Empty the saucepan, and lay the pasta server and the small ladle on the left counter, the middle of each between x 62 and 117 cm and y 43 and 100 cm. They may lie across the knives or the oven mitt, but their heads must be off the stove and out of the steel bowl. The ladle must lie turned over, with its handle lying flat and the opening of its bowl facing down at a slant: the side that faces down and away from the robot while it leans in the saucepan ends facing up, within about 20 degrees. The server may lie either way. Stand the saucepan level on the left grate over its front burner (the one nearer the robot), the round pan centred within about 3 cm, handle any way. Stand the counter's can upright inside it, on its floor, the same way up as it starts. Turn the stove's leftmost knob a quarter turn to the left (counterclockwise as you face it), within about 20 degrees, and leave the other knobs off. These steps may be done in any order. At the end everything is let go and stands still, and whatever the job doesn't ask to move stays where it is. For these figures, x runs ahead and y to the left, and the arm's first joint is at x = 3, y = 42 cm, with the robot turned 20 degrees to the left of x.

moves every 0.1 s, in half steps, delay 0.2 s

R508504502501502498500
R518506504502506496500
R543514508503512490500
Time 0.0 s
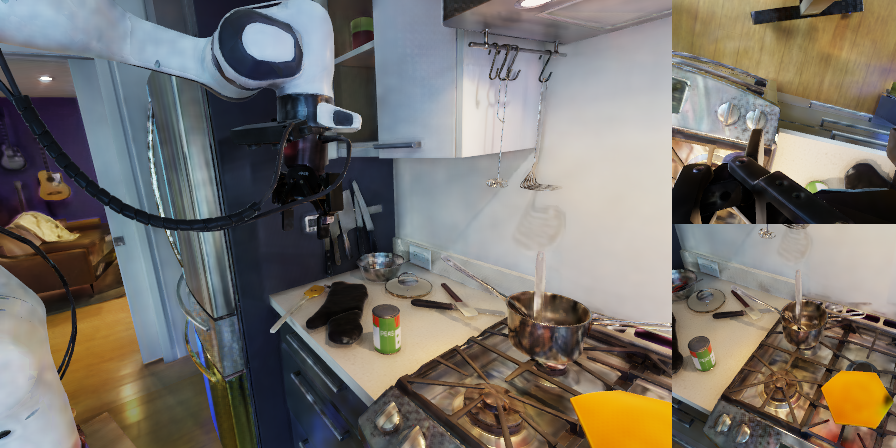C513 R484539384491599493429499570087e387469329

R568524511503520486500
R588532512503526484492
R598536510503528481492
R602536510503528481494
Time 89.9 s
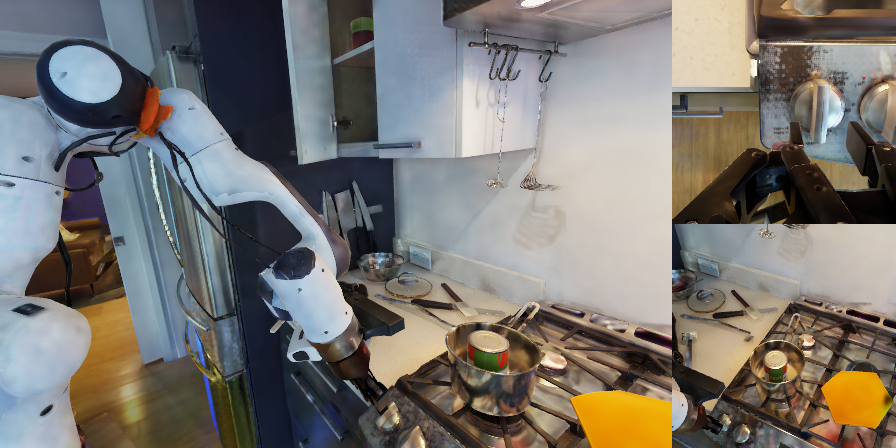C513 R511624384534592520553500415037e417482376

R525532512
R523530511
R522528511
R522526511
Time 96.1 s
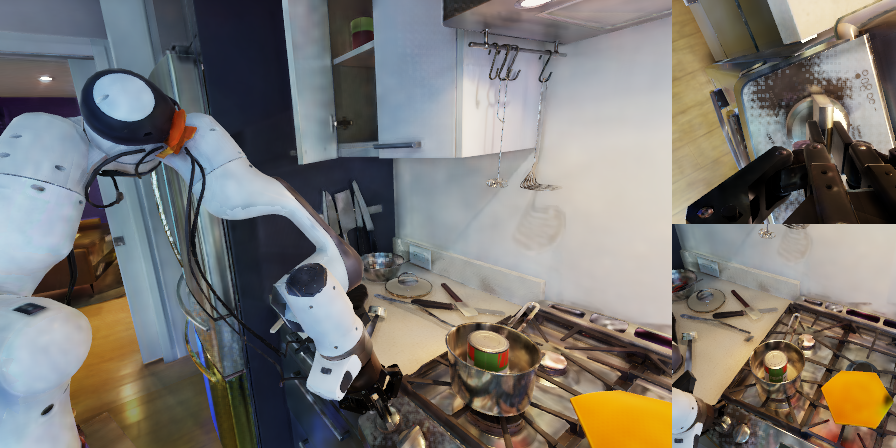C513 R515630386533592521591463520012e419489386

R502500501487466491490
R502500501491480496490
R502500501495490497490
R502500501496494498490
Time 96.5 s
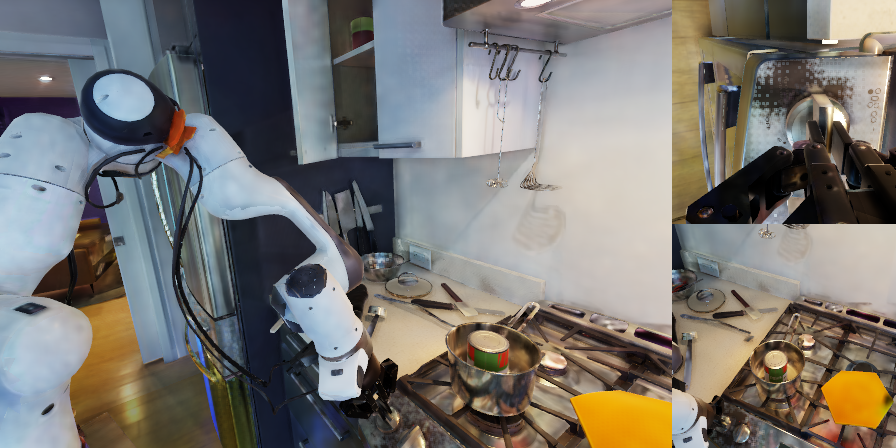C513 R515630386533592521579461547012e419489386

hold
R502500501498496499522
R502500501498496499522
R502500501498496499521
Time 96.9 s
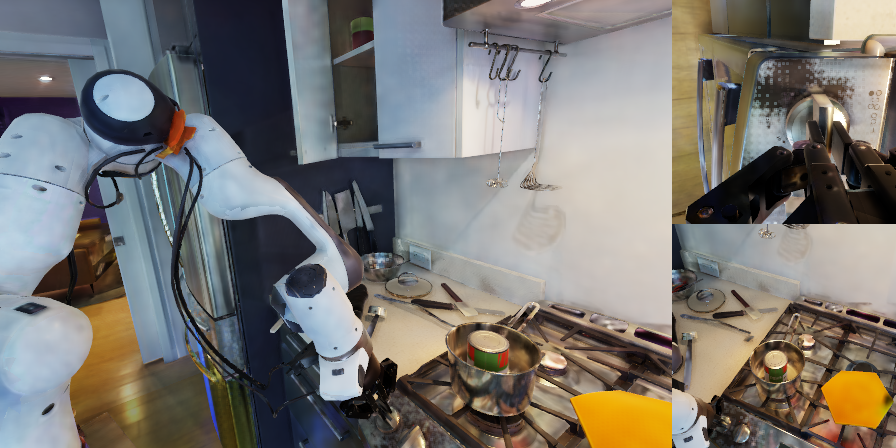C513 R515630386533592521578461549012e419489386

R505500494498498499512
R506502487
R507504486
R506504487
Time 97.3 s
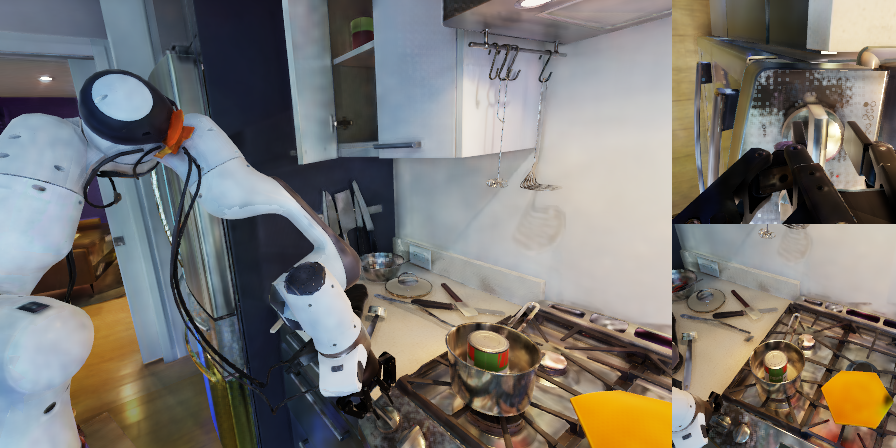C513 R515630388533592522577460550033e418489387

R504504493
R504506496
R504506497
R505504498
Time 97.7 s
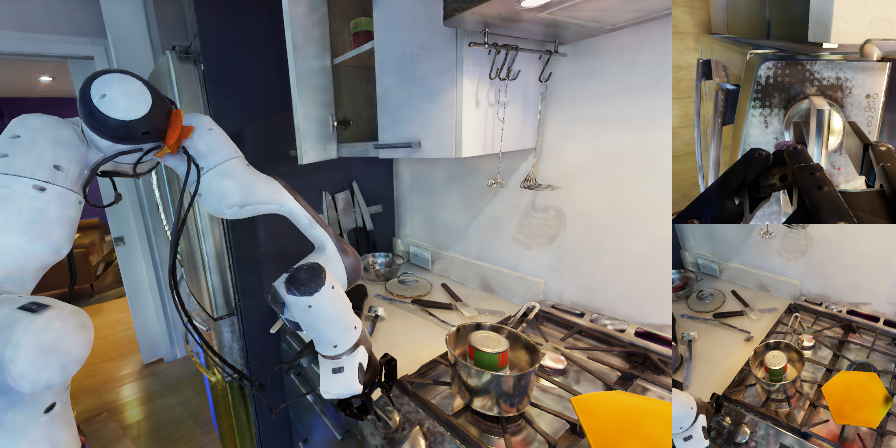C513 R515630387533592521577460550033e418489387

R504502500
R504494500
R502488501
R495470497
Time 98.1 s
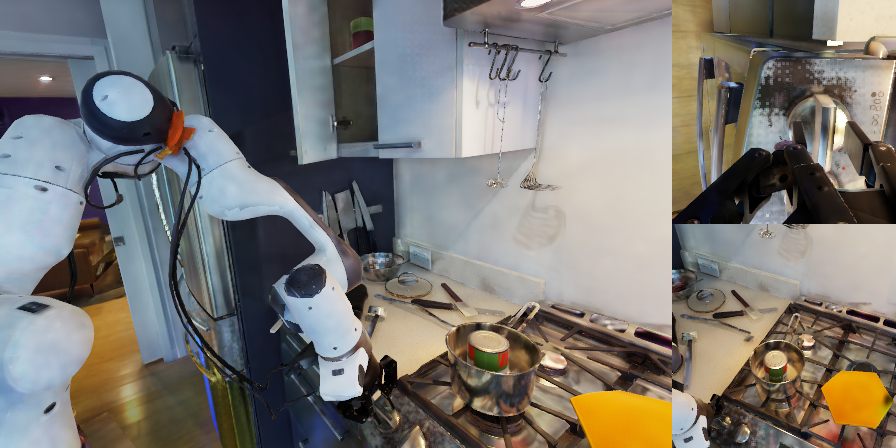C513 R515630386533592521577461550033e418490387

R487450494
R475418488
R459394484
R445384489
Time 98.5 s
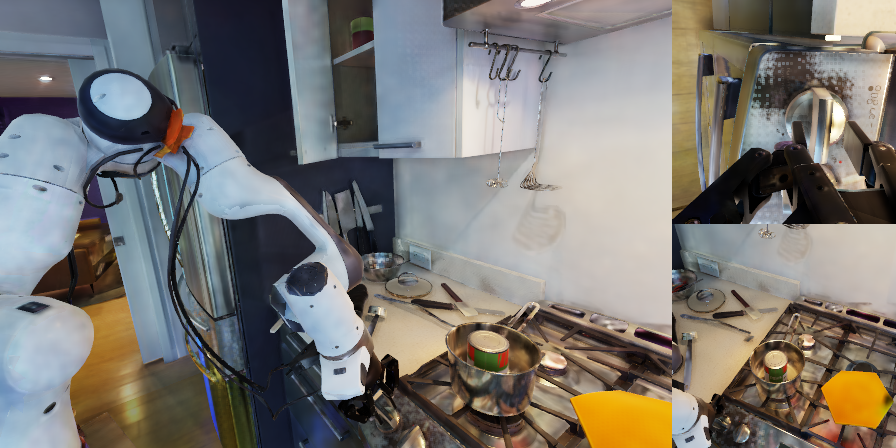C513 R516628385533592520576461551033e417488385

R438390494506504501500
R439420506510502503500
R442446514512502504500
R448462515512502504500
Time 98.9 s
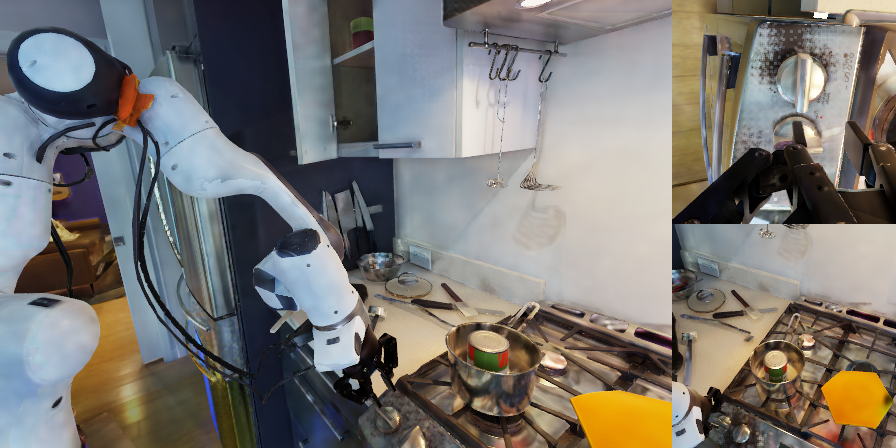C513 R514614380535592516576462553033e412478371

R460476518512502504500
R468482520513502500500e502484392
R480480522513502497500
R489482523511502496500
